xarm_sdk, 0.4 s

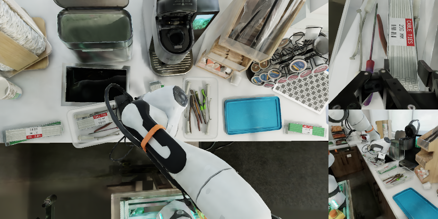R 477 265 47, -13 60 -79, 96 27 4, 48. Camera 447 205 891, 6 -16 -98, -2 -99 16
arm.set_servo_cartesian([476.9, 265.0, 46.6, 177.3, -37.5, 107.2])
arm.set_gripper_position(461)

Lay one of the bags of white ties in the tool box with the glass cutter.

arm.set_servo_cartesian([484.0, 256.5, 56.8, 172.3, -42.4, 108.0])
arm.set_gripper_position(75)
